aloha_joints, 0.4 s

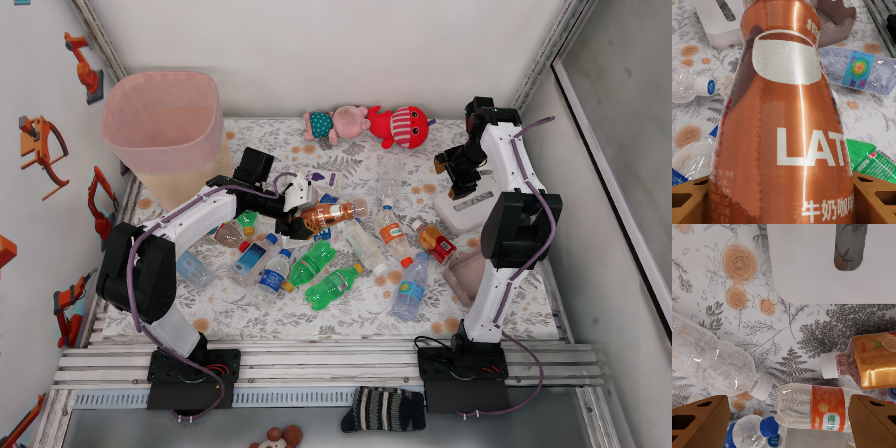R joints -3 115 107 -76 -11 66, 412 -296 151, 11 18 -98, -92 -34 -17, 60. L joints -24 95 66 -29 51 52, 295 29 170, -2 -86 -51, -100 1 2, 55. Camera -167 4 958, 49 -2 -87, -1 -100 2
[-0.425, 1.656, 1.151, -0.511, 0.897, 0.904, 0.60, -0.057, 2.006, 1.870, -1.321, -0.191, 1.144, 0.65]

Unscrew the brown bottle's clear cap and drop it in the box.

[-0.425, 1.656, 1.151, -0.511, 0.896, 0.904, 0.57, 0.017, 1.719, 1.485, -1.132, -0.858, 1.356, 0.72]
